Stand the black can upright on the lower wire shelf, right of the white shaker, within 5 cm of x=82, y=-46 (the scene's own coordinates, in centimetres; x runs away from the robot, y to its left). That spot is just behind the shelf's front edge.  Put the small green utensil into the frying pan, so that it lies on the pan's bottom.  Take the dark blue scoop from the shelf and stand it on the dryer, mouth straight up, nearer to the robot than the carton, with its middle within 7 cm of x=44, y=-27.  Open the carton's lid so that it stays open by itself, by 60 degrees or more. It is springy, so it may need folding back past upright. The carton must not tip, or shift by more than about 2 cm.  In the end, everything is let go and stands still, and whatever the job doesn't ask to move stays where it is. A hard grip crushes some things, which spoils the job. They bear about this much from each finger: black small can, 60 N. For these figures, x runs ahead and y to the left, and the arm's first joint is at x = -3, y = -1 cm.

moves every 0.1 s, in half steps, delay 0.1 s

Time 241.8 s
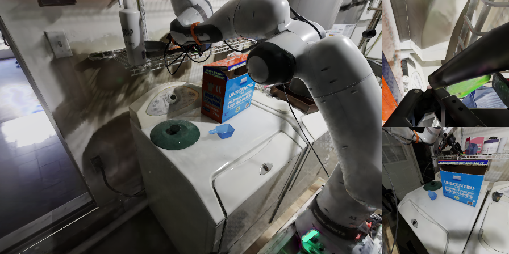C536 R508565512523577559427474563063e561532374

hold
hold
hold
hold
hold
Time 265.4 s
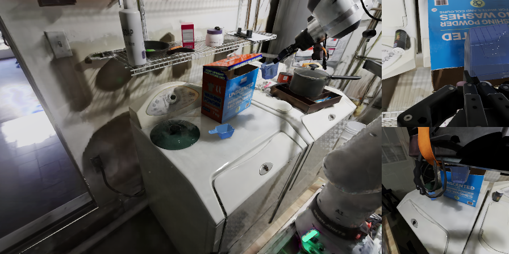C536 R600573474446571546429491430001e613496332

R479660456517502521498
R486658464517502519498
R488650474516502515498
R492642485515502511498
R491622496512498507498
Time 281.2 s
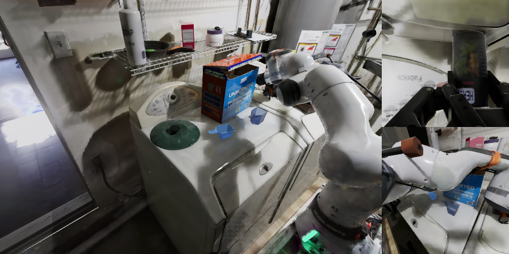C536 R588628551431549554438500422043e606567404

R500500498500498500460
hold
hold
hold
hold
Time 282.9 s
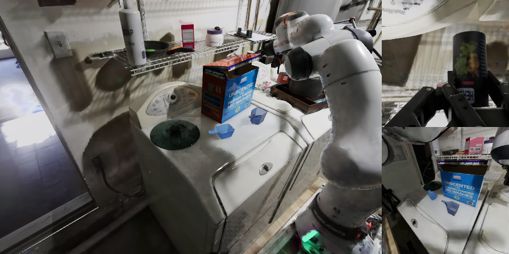C536 R591574550439546564428502430043e601536393

R497344486495538503490
R482354492497540503490
R445384503497548503490
R414408512499552502490
R384438523499558502490
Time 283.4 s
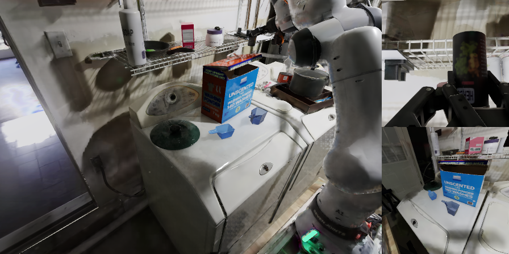C536 R587546549454546576415501448043e594526385

R367456529500560502490
R382482548500552502490
R403500568504542499490
R434516585504530499490
R452526595505524497490
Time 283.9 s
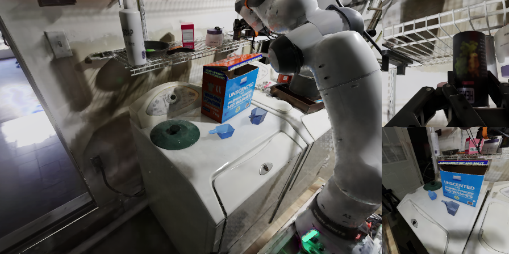C536 R566543553475549583404498472043e581531385

R465528580507516496490
R467530559508508498490
R465524537506504499490
R466510522
R468496514
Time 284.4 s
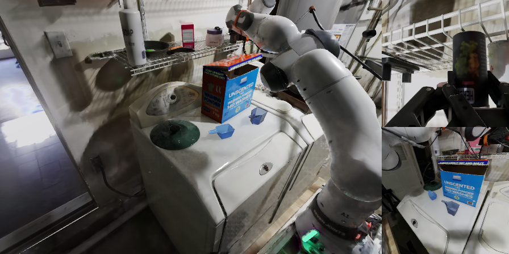C536 R565549562482549585402500479043e581544394

R470490511
R474490510
R476494510
R478498509
R475500508
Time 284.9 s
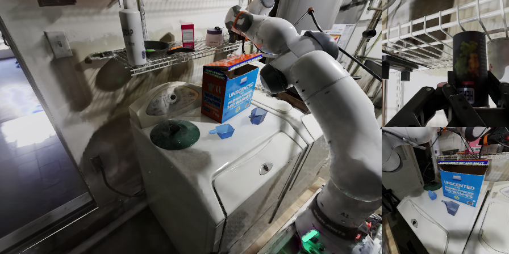C536 R564549562482548586402500479043e582546395

R475498508
R479492505
R484486504
R492484502
R500486500
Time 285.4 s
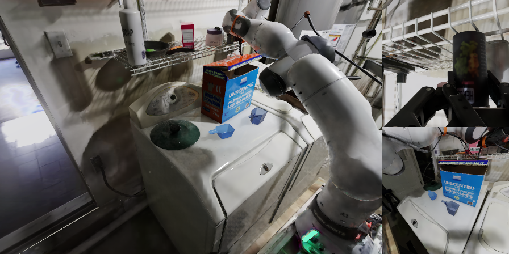C536 R561549563482548586402500479043e582549396

R504492499
hold
hold
hold
hold
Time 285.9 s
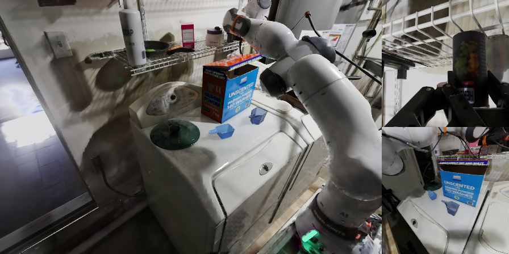C536 R562548564482547586402500480043e583549396

hold
hold
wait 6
R497498497
R500496498
R500496498
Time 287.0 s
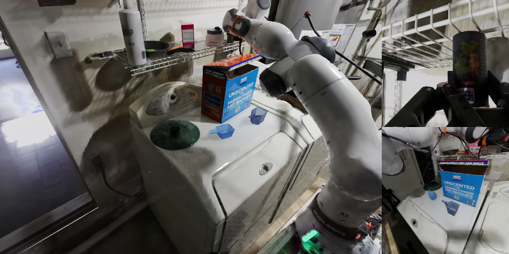C536 R561549563482547586402500480043e582549396

R502496500
hold
R500502500
R500506500
R500510498
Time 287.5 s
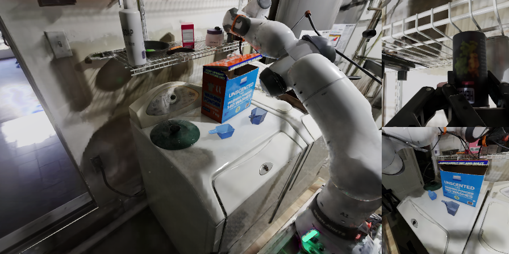C536 R562549563482547586402500480043e582548396

R498512499
R498512499
R498508499
R498504499
hold
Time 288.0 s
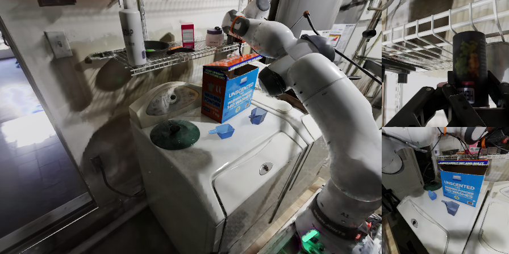C536 R562551563483548586402501480043e581548395

hold
hold
R498498500502498501523
R498498500502498501523
R498498500500498502523
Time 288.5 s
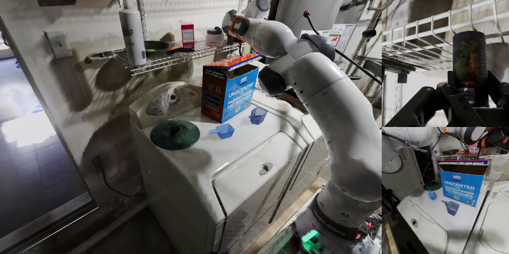C536 R562551563483547586402501480050e581547395

R500498500500498502516
R500500502500498500506
hold
hold
hold
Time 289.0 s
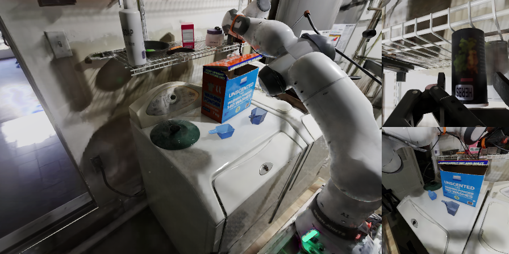C536 R561550563482547587402500479066e581547395

hold
hold
hold
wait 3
R500492490
R501484477
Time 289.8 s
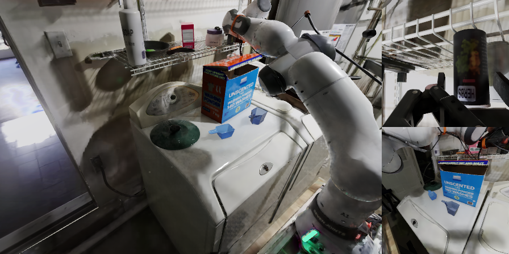C536 R562550563482547587402501479066e580545394

R509464451
R515448423
R525446387494494501492
R532456357490486500491
R547480325481474498478
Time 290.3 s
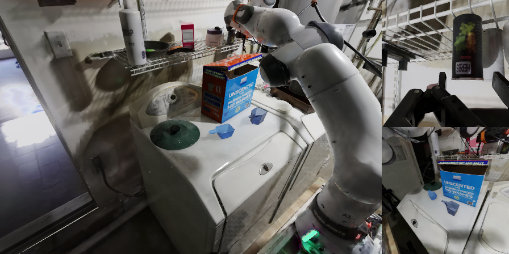C536 R564540555480546587403503476057e580533385

R557502302476464495484
R556522282470454495471
R553532270468448493481
R548534265470448493468
R544530266472450494475
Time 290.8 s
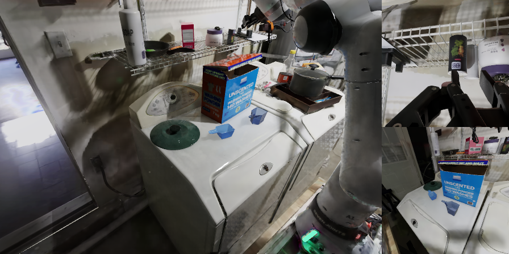C536 R576536526465558574412505453023e590508362

R535540270477460497477
R528548276484468500487
R513564281490484502494
R499576285497494507500
R490586297502508510500
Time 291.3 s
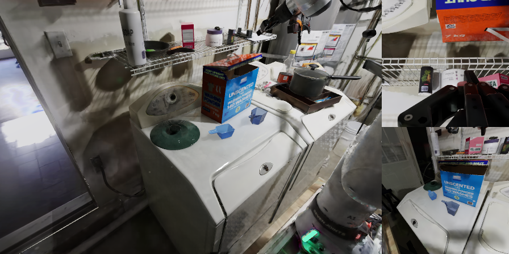C536 R581542492454565560422503438000e612497336

R486592308505516511500
R481602355506520509500
R478608398506522509500
R479604445504522507500
R480596478502520508500
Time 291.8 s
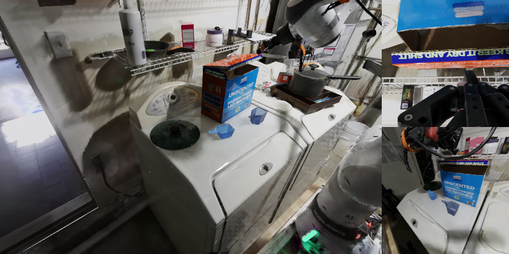C536 R575558468456561566418503442000e626498317

R485570495502518508500
R493550506502516508500
R507532511501512504500
R515520511501510504500
R519512510500508502500
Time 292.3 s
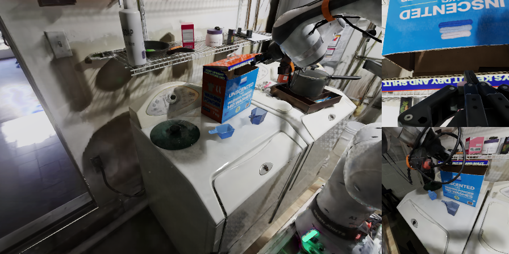C536 R571567467457560568416500446000e627498320

R519508510500508502500
R518508508500508502500
R516508509502508501500
R514508507500506502500
R507508503
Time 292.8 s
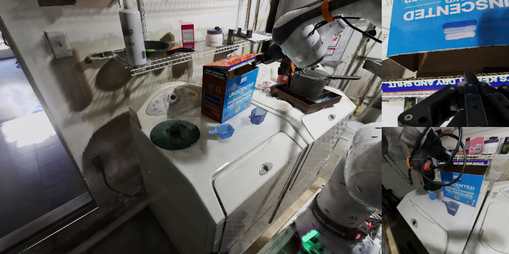C536 R573567468459559569414500449000e628498321

R502506501
hold
hold
hold
hold
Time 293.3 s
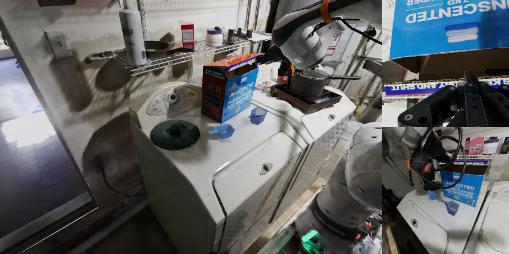C536 R573568468459559570414500449000e628498322

hold
R496504507
R493510512
R482522529
R475532543
R470538556
R468538565
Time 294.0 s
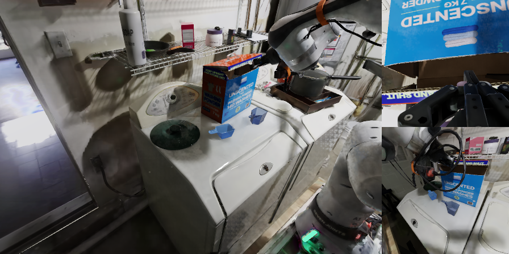C536 R570573471458559569414498450000e628499328

R473522560503498495500
R479502550505498495500
R488462538505498497500
R494432528506498499500
R494406526506498501500
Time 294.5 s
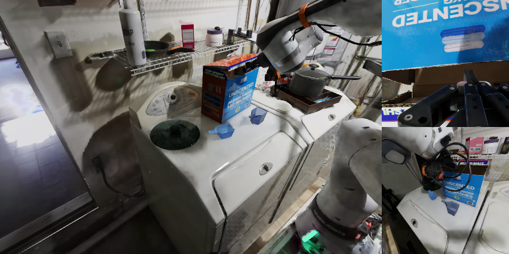C536 R566575478459558570414500450000e625499337

R489394523505498503500
R480392529
R473396535500498502500
R463404544500500502500
R456412551
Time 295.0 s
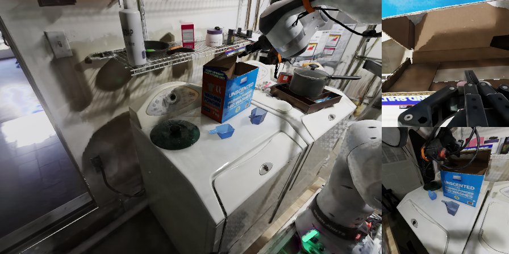C536 R562555482457553573414500449000e620497333

R449422561500500500500
R443430571
R434444579
R428452587
R419466593
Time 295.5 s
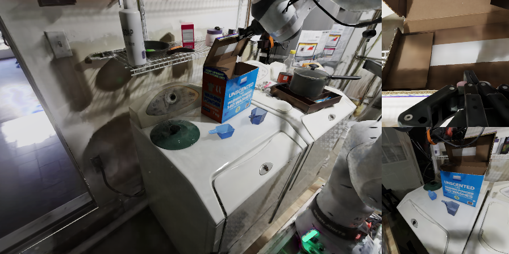C536 R553542492456552574414500449000e610497337

R414476598
R413492600
R413502600
R423512592
R434520585499496494500
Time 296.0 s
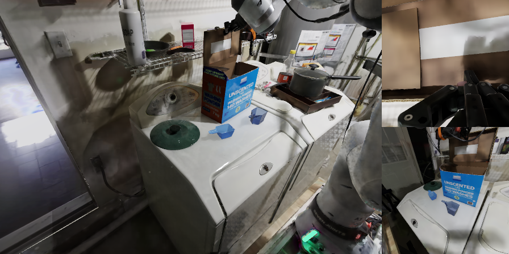C536 R539540506457552574413498451000e592500347

R450522569499496494500
R460522559499496496500
R473516543499494496500
R479512532498494499500
R495502514498494499500
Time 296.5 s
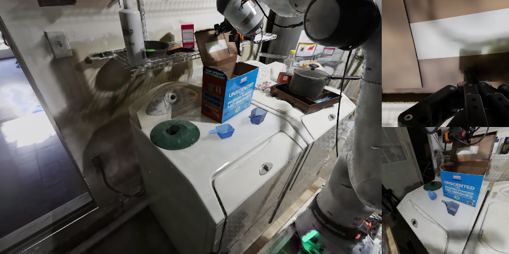C536 R532544514459552575413500451000e582505354

R506496499498494499500
R523488476496494499500
R541482456496494499500
R558486433496492499500
R568496414496492499500
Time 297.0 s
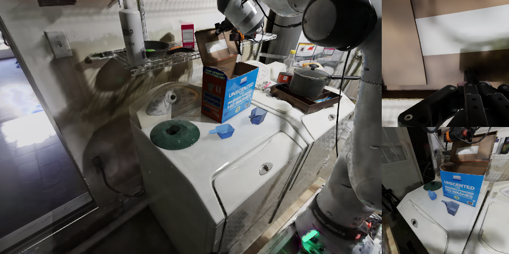C536 R536541514459552575412501452000e584504353

R576512396496492499514
R580528383496492499508
R581538372493490497519
R584540366493490497510
R581526364489490496540
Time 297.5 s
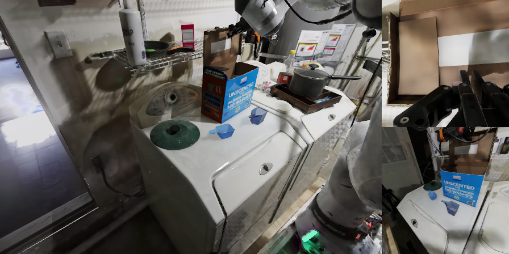C536 R552544501461553575412502452021e600498342

R579510364487492497537
R570494377487492497540
R560488389485494497540
R543492410485494497540
R531496429487496497537
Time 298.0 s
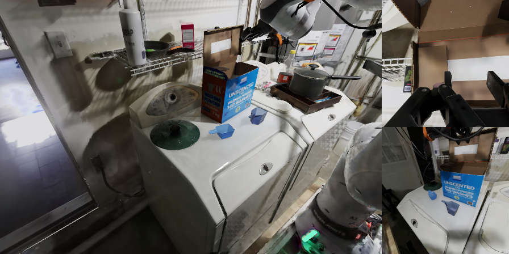C536 R565544484460558571413501450060e616496330

R517504451489496498527
R510508465491498498518
R506510474493498497508
R506510480493500496500
R506508480493500496500
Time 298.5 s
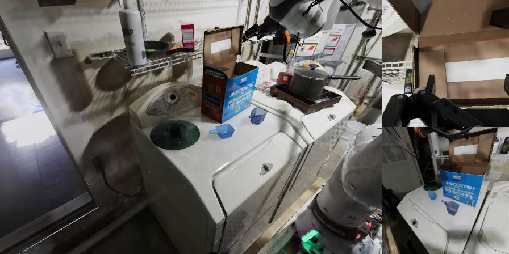C536 R566544480459559569414500449087e620496324

R506506482493500497500
R505504485
R506502488
R502500491
R501500496
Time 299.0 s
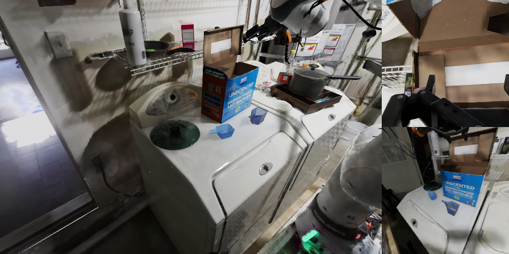C536 R567544478460562568414500449087e620496323

hold
hold
hold
hold
hold
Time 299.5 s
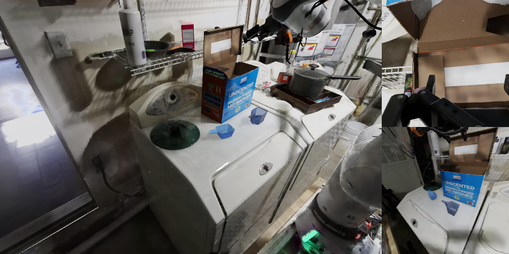C536 R567544477460562568414500449087e621496323

hold
hold
hold
hold
hold
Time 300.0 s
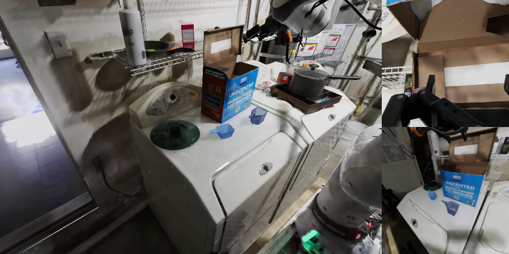C536 R567544477460562568414500449087e621496323

hold
hold
hold
hold
hold
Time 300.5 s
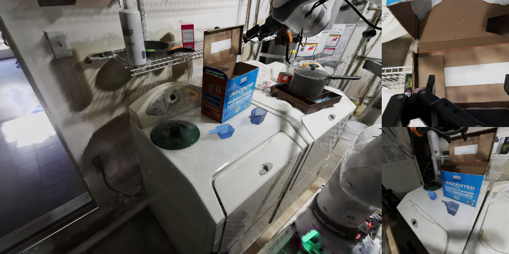C536 R567544477460562568414500449087e621496323

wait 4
R499498502
R499498502
R499498502
R499498502
R499498502
done
